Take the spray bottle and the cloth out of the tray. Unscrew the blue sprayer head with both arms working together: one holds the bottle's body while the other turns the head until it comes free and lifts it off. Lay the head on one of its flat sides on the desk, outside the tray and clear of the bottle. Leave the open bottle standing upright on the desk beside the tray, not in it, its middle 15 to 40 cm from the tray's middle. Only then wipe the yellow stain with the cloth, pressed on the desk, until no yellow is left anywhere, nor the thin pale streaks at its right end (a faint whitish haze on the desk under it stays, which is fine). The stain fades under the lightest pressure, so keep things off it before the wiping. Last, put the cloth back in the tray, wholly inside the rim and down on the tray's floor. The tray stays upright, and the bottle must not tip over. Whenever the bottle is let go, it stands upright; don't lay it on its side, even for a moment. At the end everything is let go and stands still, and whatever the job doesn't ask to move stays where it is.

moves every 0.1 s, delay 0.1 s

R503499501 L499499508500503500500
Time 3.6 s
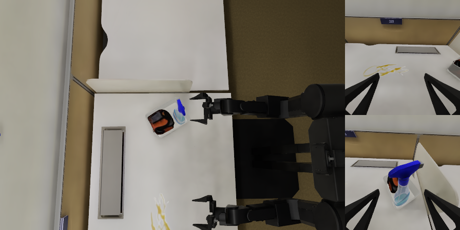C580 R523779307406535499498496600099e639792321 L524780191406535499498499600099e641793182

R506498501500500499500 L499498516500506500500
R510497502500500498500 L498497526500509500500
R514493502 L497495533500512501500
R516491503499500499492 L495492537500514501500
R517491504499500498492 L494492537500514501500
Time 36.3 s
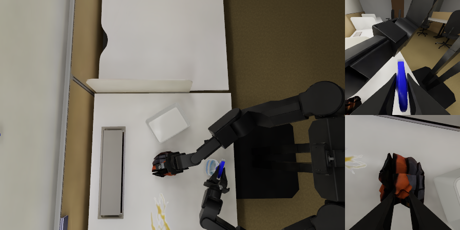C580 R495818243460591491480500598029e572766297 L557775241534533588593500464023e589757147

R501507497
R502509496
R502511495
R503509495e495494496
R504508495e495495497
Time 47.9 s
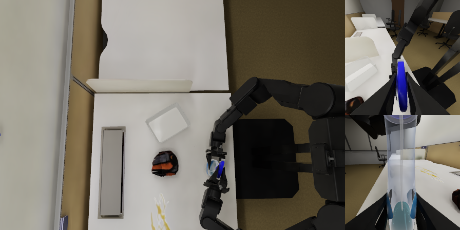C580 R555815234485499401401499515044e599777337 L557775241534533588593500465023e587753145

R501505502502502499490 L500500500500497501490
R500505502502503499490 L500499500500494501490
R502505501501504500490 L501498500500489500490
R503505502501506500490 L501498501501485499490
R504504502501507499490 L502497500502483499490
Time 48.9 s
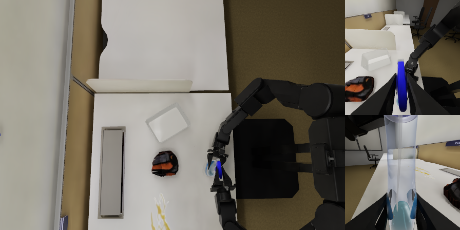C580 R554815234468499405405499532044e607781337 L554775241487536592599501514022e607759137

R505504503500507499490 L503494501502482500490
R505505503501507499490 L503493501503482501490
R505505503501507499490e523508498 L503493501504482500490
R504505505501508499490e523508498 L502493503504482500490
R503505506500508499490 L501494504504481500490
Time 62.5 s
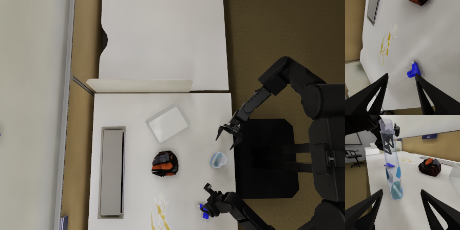C580 R565813271443519420419503559084e635769363 L538801197447582479556553564059e614771145

R487477512503504499500 L480480507508492502500
R486476509503504499500 L481485507507492502500
R480479513507507494500 L482488510509489500500
R479474513505506497500 L480486514509491501500
R475473512505505498500e496495504 L479486516509490501505
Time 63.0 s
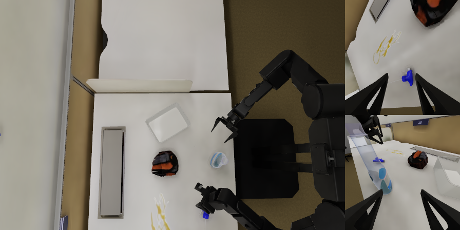C580 R559808278438534429426503567084e634765367 L532797203449584482546544577059e607773152

R469475512507507495500e490498501 L479490516510487500505
R471473508504506499500 L480490511503494501500
R470474503504504498500 L481494511503493500500
R468482506507505493500 L484501519508489498500
R468480504505504498500 L482497517504493500500
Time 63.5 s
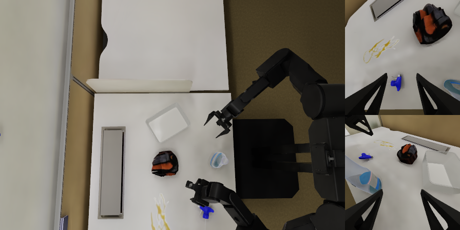C580 R547805286438555444433502575084e628763368 L525796211454588486529530591064e592767156

R466481500504504498500 L482495523508492500500
R466491498505504492500 L482498525509490499500
R464488494503503495500 L483498524508491499500
R461493498504504494500 L482496522508492500500
R464503498506504490500 L480496519508490500500e481493520
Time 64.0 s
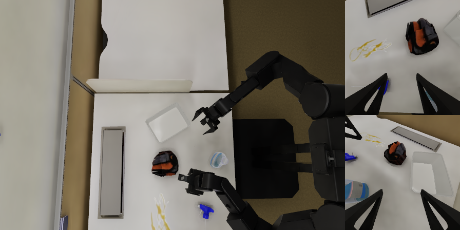C580 R532800289442568455439500579084e615764364 L519797223457590491515517597064e584768168

R462502495505503492500 L481497520508491499500e480491520
R461499493505503492500 L479496520505494501500
R462503497506503490500e462501476 L482502522506493500500
R467501495504503493500e468501478 L486505519505494499500
R470500494503503494500 L484504515504495499500e487493517
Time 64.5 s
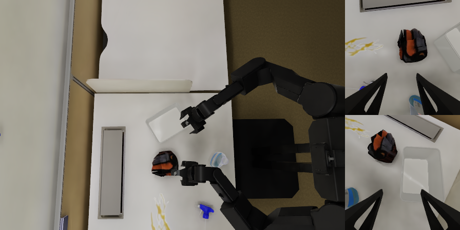C580 R515802289452582467443500582084e599763356 L512800235459591496502506600064e579767179

R475501497504502494500 L484504511504495500500e487490513
R475499496503502495500 L483501508501496501500
R482500492501501496500 L490503511
R486501492501501497500 L491504509
R489500492 L491502505
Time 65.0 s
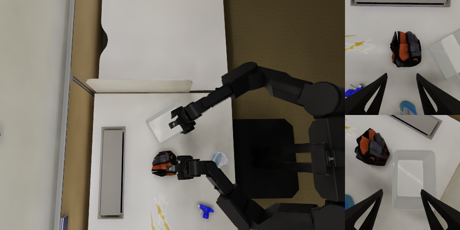C580 R506803291459588475447499585084e589761351 L508805240460592497497502600064e576767185

R489498492500500498500 L491501503
R492497492 L493498503e491490500
R494497491 L493497503e490489499
R497498491 L489495500
R498498491 L491499500
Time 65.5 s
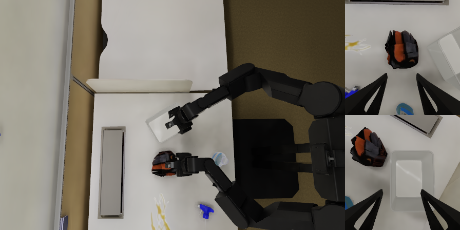C580 R504803292460589477448499585084e586761349 L506807242460592497496501600064e574766188

R498498491 L494500500
R498497491 L495496502
R498497493 L496494502
R498498496 L495494500
L495494501
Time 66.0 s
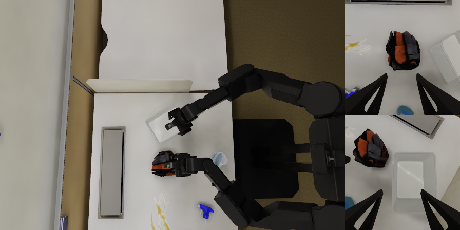C580 R504803289460589475447500585084e586761348 L506808242460592497496502600064e574765188

L495494500
L497496500
hold
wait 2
R497506498
R495513496
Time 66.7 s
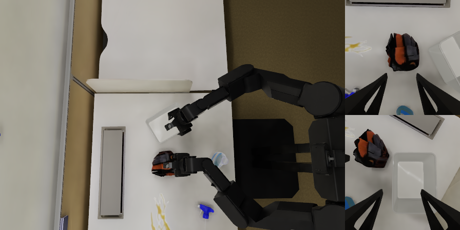C580 R503803289460588475447500585084e585761347 L505807242460592497496501600064e573765188

R492524494
R489530493501501500500
R490533495502502499500
R492532497502502498500
R495527502
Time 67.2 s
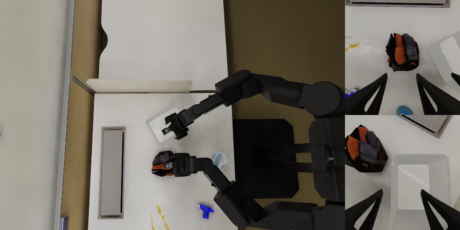C580 R499817284460588475448501585084e582763341 L505807242460592497496501600064e573765188

R496522506
R496514510
R496509511
R495503511
R495500512
